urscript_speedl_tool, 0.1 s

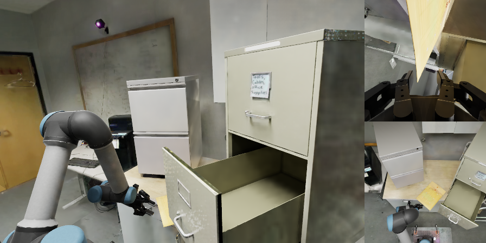R -207 648 863, 90 28 -33, 33 -94 10, 40. Camera 690, -2 23 97, 100 8 0

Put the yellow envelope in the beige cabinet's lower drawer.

speedl(in_tool([0.001, -0.013, 0.054, 0.00, 0.00, 0.00]), a=5)
rq_move(134)
